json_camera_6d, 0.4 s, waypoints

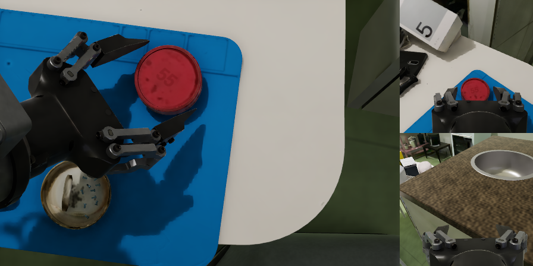R 635 -54 486, -30 -66 69, 93 -38 4, 90. L -29 -44 694, 61 -32 73, 57 82 -11, 69. Camera 715, -1 -13 -99
{"right": {"position": [0.635, -0.054, 0.486], "rotation": [-0.231, -0.648, -0.726, 0.925, -0.377, 0.042], "gripper": 0.090}, "left": {"position": [-0.029, -0.044, 0.694], "rotation": [0.557, -0.483, -0.676, 0.568, 0.815, -0.114], "gripper": 0.069}}

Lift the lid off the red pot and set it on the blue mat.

{"right": {"position": [0.635, -0.054, 0.486], "rotation": [-0.231, -0.648, -0.726, 0.925, -0.377, 0.042], "gripper": 0.090}, "left": {"position": [-0.027, -0.044, 0.703], "rotation": [0.558, -0.481, -0.677, 0.564, 0.818, -0.117], "gripper": 0.048}}
